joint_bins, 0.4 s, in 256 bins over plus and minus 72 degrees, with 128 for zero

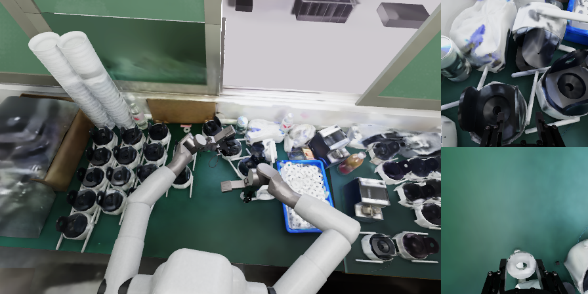R joints 95 46 -109 -99 24 39 63, 404 -164 92, -2 12 -99, 99 11 -1, 41. L joints -75 4 77 -37 -43 30 -40, 641 -84 124, 29 -66 -69, -91 -41 0, 45. Camera 79 -39 1172, 48 1 -88, 6 -100 2

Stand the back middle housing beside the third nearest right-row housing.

144 153 127 126 126 127 143 0 128 119 129 143 129 121 125 0
